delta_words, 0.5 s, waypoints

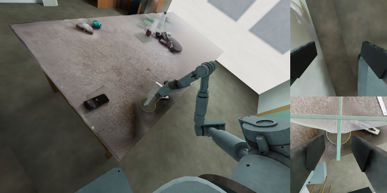R 297 534 427, -12 97 22, 89 0 46, 51. L -407 968 -186, -19 95 26, 86 3 52, 88. Base. Head -37 60. Camera 719, 28 77 57, 94 -34 0

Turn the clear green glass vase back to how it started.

R up 30 near 5 tipaway 0 close 1 L right 0 B500500500 E500500
